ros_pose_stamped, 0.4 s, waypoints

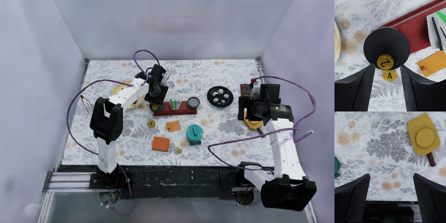R 244 -322 193, 58 0 -82, -1 -100 0, 71. L 381 96 98, 34 -13 -93, -40 -92 -1, 42. Camera -174 26 968, 50 1 -87, -1 -100 -2
right_pose: {position: {x: 0.2442, y: -0.3221, z: 0.1931}, orientation: {x: -0.953, y: 0.007, z: -0.302, w: 0.000}}
right_gripper: {position: 0.0708}
left_pose: {position: {x: 0.3811, y: 0.0960, z: 0.0979}, orientation: {x: 0.963, y: -0.199, z: 0.181, w: 0.033}}
left_gripper: {position: 0.0416}

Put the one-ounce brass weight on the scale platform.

right_pose: {position: {x: 0.2440, y: -0.3221, z: 0.1931}, orientation: {x: -0.954, y: 0.006, z: -0.301, w: 0.000}}
right_gripper: {position: 0.0700}
left_pose: {position: {x: 0.2922, y: 0.0609, z: 0.0982}, orientation: {x: 0.850, y: -0.497, z: 0.151, w: 0.087}}
left_gripper: {position: 0.0422}
